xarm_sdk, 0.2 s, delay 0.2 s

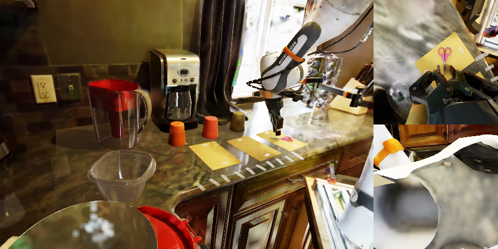R 241 -389 38, -26 -7 -96, -28 96 0, 33. Camera 326 593 416, 31 -87 -37, -94 -35 4
arm.set_servo_cartesian([241.0, -388.7, 37.9, -180.0, -15.6, -163.9])
arm.set_gripper_position(329)

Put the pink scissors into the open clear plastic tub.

arm.set_servo_cartesian([244.9, -386.2, 22.3, -180.0, -15.1, -163.3])
arm.set_gripper_position(326)
